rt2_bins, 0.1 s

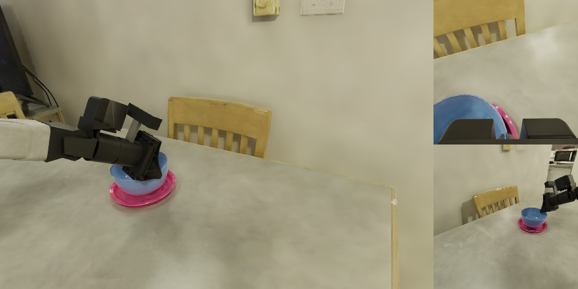R 670 -59 72, 82 -12 -55, -23 -96 -14, 4. Camera 283 -486 423, 76 48 -45, 51 -86 -6

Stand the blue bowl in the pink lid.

0 128 128 128 128 128 128 255
